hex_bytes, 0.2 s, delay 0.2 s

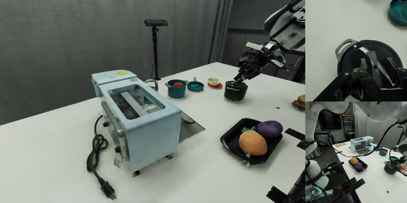R 471 340 784, -64 77 2, 5 1 100, 34. Camera 457, -1 52 86, 100 3 0

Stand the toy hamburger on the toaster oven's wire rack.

7BA7906D473084C87C95E
